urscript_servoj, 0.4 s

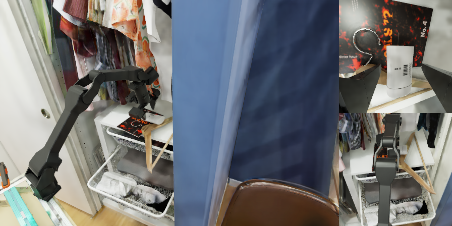R joints -14 138 120 -59 -1 -97, 510 -123 59, 24 -4 -97, 96 -12 24, 72. Camera -246 -594 674, 74 35 -57, 41 -91 -2
servoj([-0.2419, 2.4003, 2.0960, -1.0243, -0.0226, -1.6859])
rq_move(41)

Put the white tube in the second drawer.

servoj([-0.2440, 2.4234, 2.0859, -0.9929, -0.0261, -1.6897])
rq_move(40)
